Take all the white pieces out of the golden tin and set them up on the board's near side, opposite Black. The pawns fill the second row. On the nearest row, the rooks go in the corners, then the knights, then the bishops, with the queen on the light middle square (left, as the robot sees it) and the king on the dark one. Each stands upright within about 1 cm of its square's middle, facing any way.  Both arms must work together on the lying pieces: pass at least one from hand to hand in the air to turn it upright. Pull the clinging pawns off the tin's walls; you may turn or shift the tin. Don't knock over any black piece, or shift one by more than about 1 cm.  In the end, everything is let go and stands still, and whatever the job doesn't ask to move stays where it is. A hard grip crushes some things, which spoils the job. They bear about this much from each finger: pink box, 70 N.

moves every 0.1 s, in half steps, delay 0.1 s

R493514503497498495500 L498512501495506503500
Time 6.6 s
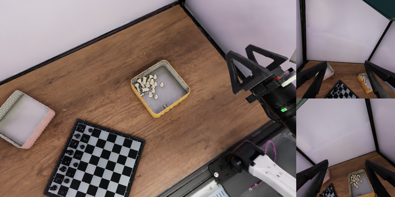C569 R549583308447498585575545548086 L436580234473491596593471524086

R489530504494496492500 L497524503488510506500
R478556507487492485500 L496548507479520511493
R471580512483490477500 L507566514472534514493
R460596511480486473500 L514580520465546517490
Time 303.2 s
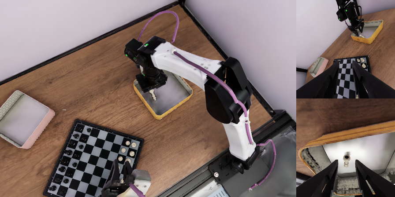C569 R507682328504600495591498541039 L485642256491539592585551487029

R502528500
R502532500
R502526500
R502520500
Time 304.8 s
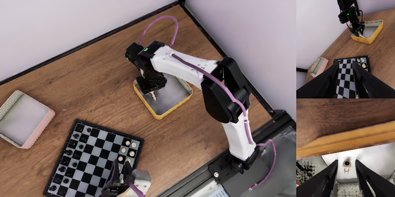C569 R507687328504600496592498540034 L485642256491539592585551487029

R502478500500500500482 L494502499
R502458500500500500494 L492502498499500496500
R500430502500500500494 L488502499
R497400503502500500494 L486504499497498493500
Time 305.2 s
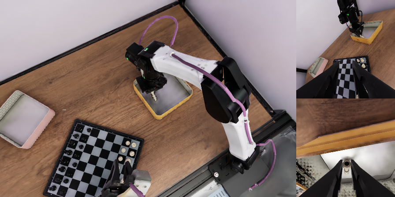C569 R508686327504600495592498540018 L485642256492539592586550486029

R497398503501500502504 L486508499497498495500
R491402477493504503500 L482512498495496495500
R485410451485506505500 L480512497495496495500
R477412439482508506500 L480514497495496495500
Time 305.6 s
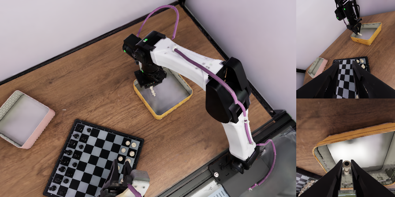C569 R506677328504600495592499539018 L485641256493539592587548486029

R465424422477510511500 L478516497495496495500
R458438406473512512500 L479518495493498494500
R453446401468514513500 L479518495493498494500
R449446402468516515500 L479516495493498494500
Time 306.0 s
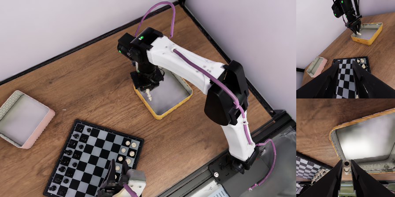C569 R502670320501599485594504534018 L483641256493539592588546487029

R445442403469518517500 L479518495493496494500
R446446405469518517500 L479520495493496494500
R445446403467518517500 L477522495493496494500
R445442401467518517500 L477520495493498494500
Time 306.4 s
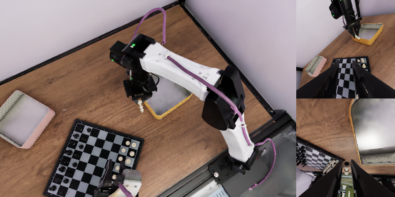C569 R495668307495596472596513526018 L481641256493540591589543487029

R447442403467518517500 L479518495493498494500
R445440401467520519500 L481518495493498494500
R445438401467520519500 L482518496493498494500
R445438403466520521500 L481520495493498494500
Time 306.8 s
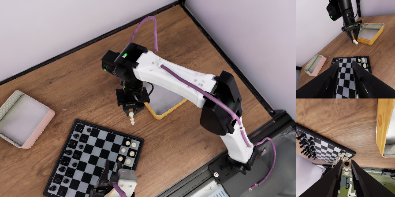C569 R487666295489591459597519516018 L479641256494541591591540488029

R442436404466518523500 L481520495493498494500
R443440411468518521500 L483518494493498494500
R447442420470516522500 L487518495493498496500
R452444431475514521500 L487518495493498496500
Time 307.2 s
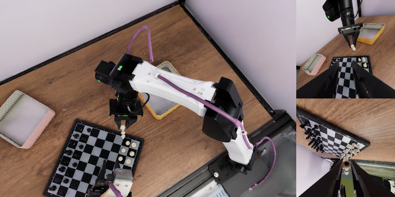C569 R481663282481584449597524504018 L478642256495542591592538488029

R460444441479512520500 L487518495495498497500
R464446451481510518500 L486516497495496497500
R469448456484506517500 L487514495495498497500
R474450461486504517500 L488514497
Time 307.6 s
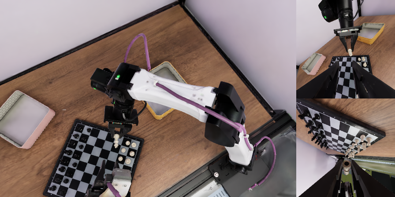C569 R476661275476579443596527496018 L477642255495543590592537488029

R478452464488504516500 L488514497
R481454467488504516500 L489514495
R481450467488502516500 L489514495
R481450467490502516500 L491514496
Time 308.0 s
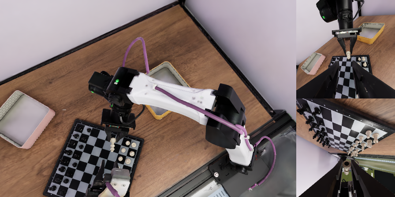C569 R474661272473576441596528492018 L476643255495543590592536488029

R484452472490500516500 L495510497
R489454475492500515500 L498506500
R490454479492498515500
R494456482495498513500
